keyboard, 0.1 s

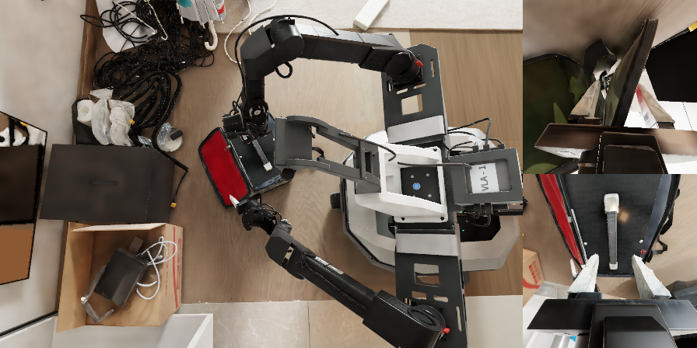R -19 959 307, -2 100 0, 91 2 42, 54. L -90 1120 128, -61 52 59, -79 -42 -45, 59. Camera 1193, 0 98 18, 100 0 0

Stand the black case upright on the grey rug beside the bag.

-
